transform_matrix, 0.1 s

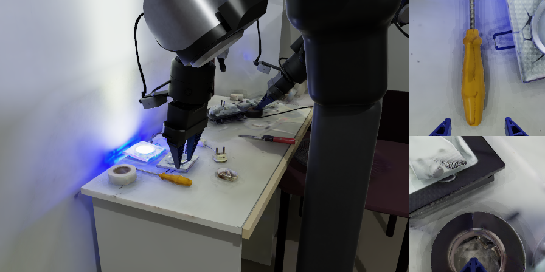R 241 -321 22, 68 21 -70, 31 -95 1, 0. L 256 207 61, 20 -6 -98, -14 -99 3, 41. Camera -98 907 444, 37 -85 -38, -92 -40 0
right matrix: 0.664 0.306 0.682 0.241 0.218 -0.952 0.214 -0.321 0.715 0.007 -0.699 0.022; gripper: 0.000
left matrix: 0.969 -0.143 0.201 0.256 -0.133 -0.989 -0.062 0.207 0.207 0.033 -0.978 0.061; gripper: 0.041

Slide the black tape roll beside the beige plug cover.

right matrix: 0.650 0.380 0.658 0.215 0.270 -0.925 0.268 -0.295 0.710 0.003 -0.704 0.021
left gripper: 0.042
